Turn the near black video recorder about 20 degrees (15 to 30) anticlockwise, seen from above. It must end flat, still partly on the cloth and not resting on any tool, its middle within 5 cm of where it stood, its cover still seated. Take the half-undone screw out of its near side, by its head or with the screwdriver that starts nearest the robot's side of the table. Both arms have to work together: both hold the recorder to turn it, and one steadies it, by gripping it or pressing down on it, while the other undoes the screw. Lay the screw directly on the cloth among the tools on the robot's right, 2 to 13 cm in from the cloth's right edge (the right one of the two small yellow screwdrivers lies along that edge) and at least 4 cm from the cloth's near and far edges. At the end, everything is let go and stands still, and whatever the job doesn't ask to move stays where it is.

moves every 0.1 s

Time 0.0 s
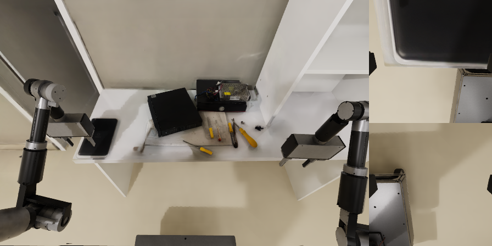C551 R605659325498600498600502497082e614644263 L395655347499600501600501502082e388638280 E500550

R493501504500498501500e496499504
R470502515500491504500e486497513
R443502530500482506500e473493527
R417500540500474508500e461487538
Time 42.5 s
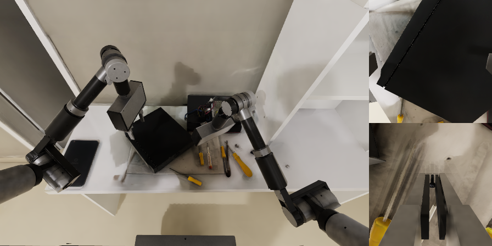C551 R520663356487596525587498549004e578636279 L453634351501600499526500597080e396612309 E500550

R500503500e506499504 L499499499
R501503500e506499504 L499499499
R502502500
R500502500 L499499500
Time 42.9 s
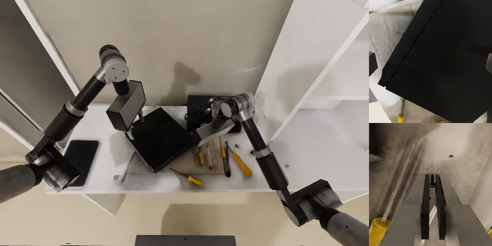C551 R520664356487596525587499549004e580636279 L453633351501600499526500597080e396612309 E500550

R500503500
R500502500
R500502500 L499499500
R500502499
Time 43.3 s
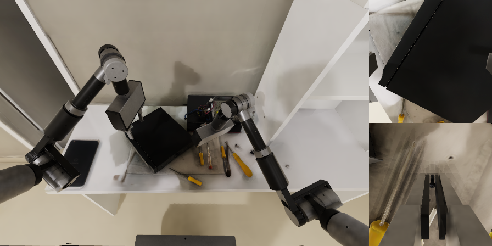C551 R520665356487596525587499549004e580636279 L452633351501600499526500597080e396612309 E500550

R500502499 L499499500
R500503500 L499498499
Re504499504
Re504498504
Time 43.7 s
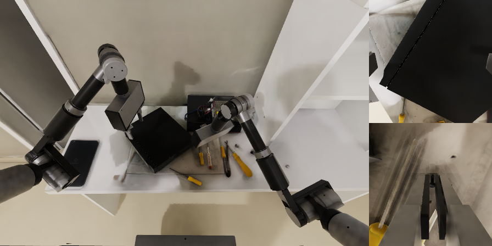C551 R520666356487596525587499549004e581637279 L452633351501600499526500597080e395612309 E500550

hold
hold
hold
R500500500500500500514
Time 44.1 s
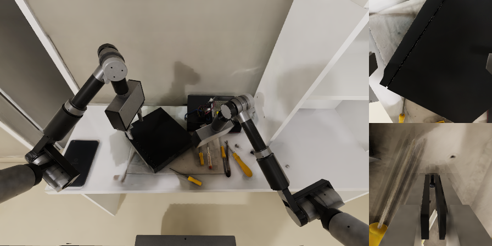C551 R520666356487596525587499549008e581637279 L452633351501600499526500597080e395612309 E500550

R500500500500500500507
hold
hold
hold
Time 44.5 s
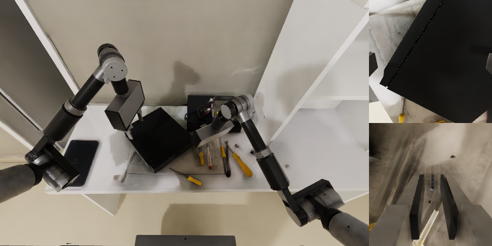C551 R520666356487596525587499549012e581637279 L452633351501600499526500597080e395612309 E500550

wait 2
R500499500
R500498499
R501492498
R502486497
R503477494500500500520
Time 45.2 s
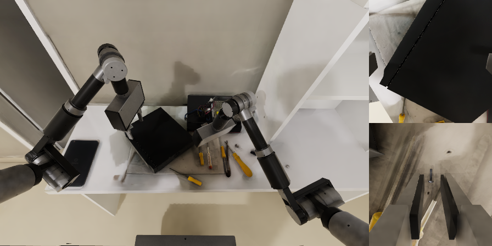C551 R521662355488596525587498549019e581636281 L452633351501600499526500597080e395612309 E500550

R505471491500500500520
R506468489500500500524
R506468487500500500519
R506468487501500500515
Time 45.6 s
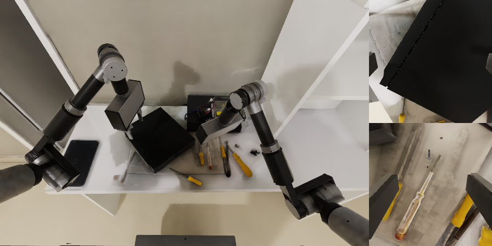C551 R524649350489596524587498548054e581634284 L452633351501600499526500597080e395612309 E500550

R506469487501500500510
R504477490
R502485494
R501493497e504497505
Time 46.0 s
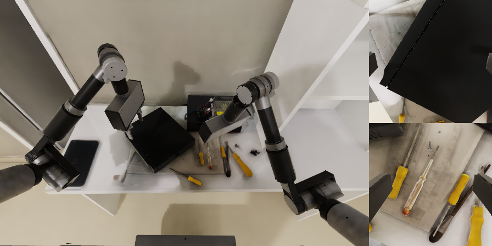C551 R526641346488596525587498549060e580632286 L452633351501600499526500597080e395612309 E500550

R500498500e504498503
hold
hold
hold
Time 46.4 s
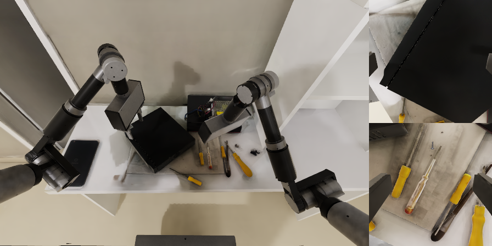C551 R525641345488596525587498549060e581632287 L452633351501600499526500597080e395612309 E500550

hold
hold
hold
hold
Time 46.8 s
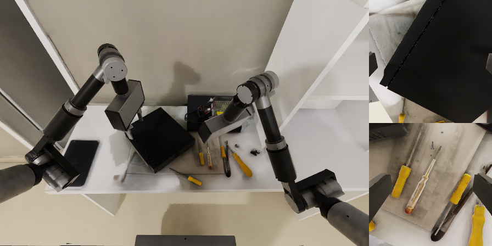C551 R525641345488596525587498549060e581632287 L452633351501600499526500597080e395612309 E500550

hold
hold
hold
hold
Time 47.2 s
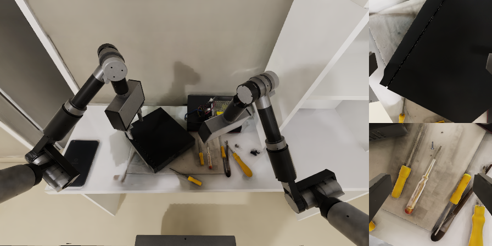C551 R525641345488596525587498549060e581632287 L452633351501600499526500597080e395612309 E500550

hold
hold
hold
hold
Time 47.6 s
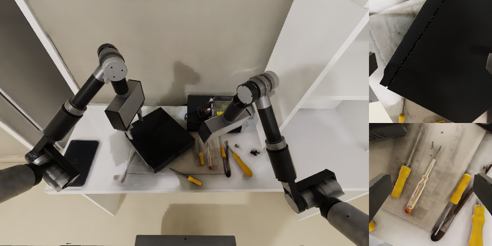C551 R525641345488596525587498549060e581632287 L452633351501600499526500597080e395612309 E500550

done
